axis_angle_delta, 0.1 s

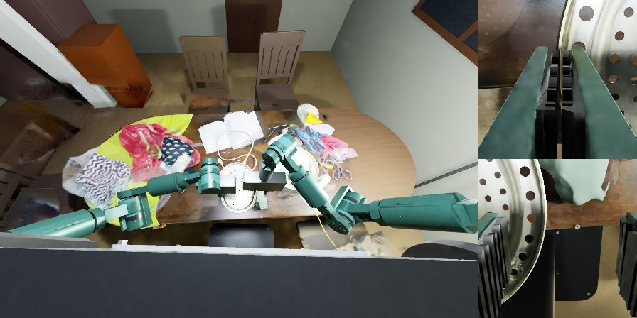R 288 -80 223, 0 0 -100, 0 -100 0, 40. L 287 98 182, 0 0 -100, 0 -100 0, 3. Base. Camera 62 -3 916, 49 2 -87, 2 -100 -1

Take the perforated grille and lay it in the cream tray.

right rotation: 0.21 0.54 -0.82 0.1; gripper: 3.6
left position: 0.0 0.0 0.0; gripper: 0.0
base: 0.0 0.0 0.0
